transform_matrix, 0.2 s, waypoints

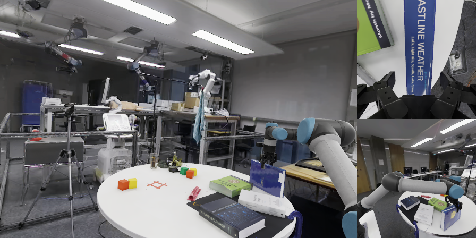R 688 -479 161, 0 0 -100, -27 -96 0, 75. Camera 74 917 530, 74 -67 -6, -66 -75 7
matrix: 0.962 -0.272 0.003 0.688 -0.272 -0.962 0.001 -0.479 0.003 -0.001 -1.000 0.161; gripper: 0.075

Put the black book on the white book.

matrix: 0.962 -0.272 0.005 0.688 -0.272 -0.962 -0.001 -0.480 0.005 0.000 -1.000 0.184
